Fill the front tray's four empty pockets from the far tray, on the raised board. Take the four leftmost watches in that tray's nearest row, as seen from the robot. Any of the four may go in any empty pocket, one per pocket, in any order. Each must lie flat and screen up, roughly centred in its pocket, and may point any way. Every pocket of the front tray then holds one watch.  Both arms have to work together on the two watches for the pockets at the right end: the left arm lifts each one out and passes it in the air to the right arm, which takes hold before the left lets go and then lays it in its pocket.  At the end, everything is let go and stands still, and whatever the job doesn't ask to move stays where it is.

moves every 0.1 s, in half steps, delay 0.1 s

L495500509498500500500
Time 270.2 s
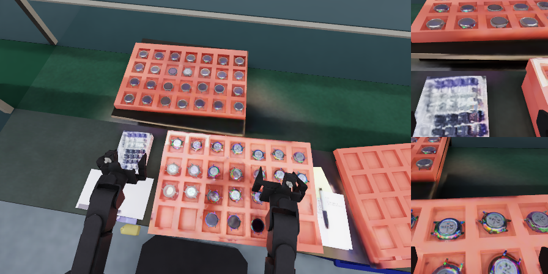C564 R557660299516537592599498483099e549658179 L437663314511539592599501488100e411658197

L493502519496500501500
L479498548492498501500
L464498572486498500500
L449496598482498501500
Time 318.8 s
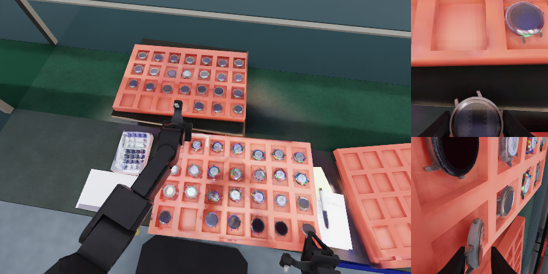C564 R580674252514556581510417556021e614599165 L478675342508575566599500489042e429647249

R497496466 L526448383514510498500
R495484466 L531456378512510496500
R496474470 L527460375512508496500
R493460469 L525460377510508497500
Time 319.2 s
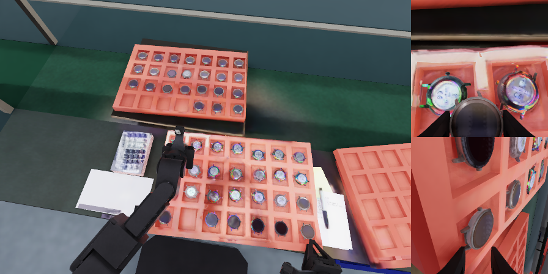C564 R579672245514558580510418557021e615594165 L481672317509573568599501486042e425654232

R496446470 L525462375508510497500
R494446475 L525462377509508495500
R495456479 L522464374509508495500
R496470484 L522470372505508495500
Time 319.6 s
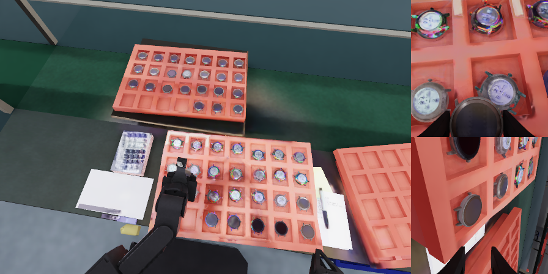C564 R579665241515557581509418556021e618586167 L484671295511572568598502483042e423658216

R497480490 L523468376505508495500
R497488496 L518476398505506493500
R498492498 L514486415505506493500
R500494500 L506492445505502495500
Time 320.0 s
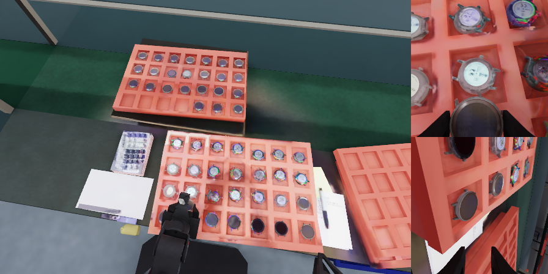C564 R579662239514557581509418557021e619581169 L486671272514572568598501479042e421659199

R500494500 L503496461
L500490484506502497500
L499488492506502499500
L500484500506500499500
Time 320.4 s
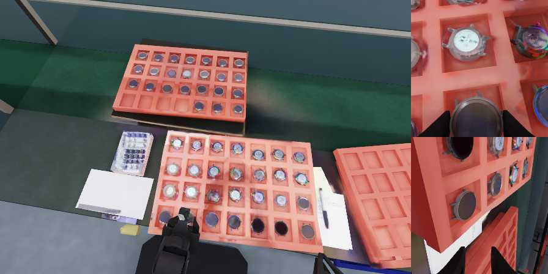C564 R579661239514557581509418557021e619581169 L487673264515572567598501478042e420659192

L502482502506500497500
L503482504506502497500
L504482501
L502484502
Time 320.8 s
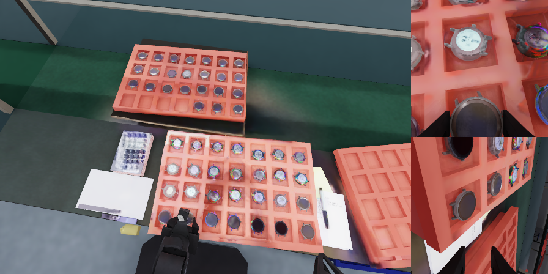C564 R579661239514557581509418557021e619581169 L486673264514572568598501479042e419659192

L502482502
L501484504
L501488504
L501492504
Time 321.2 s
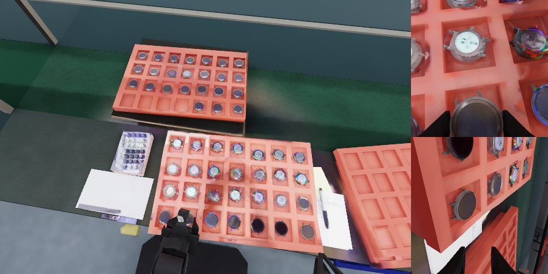C564 R579661239514557581509418557021e619581169 L487672264515571569598500478042e419659192

L501494504
L500496502
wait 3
L500504500
L500510500
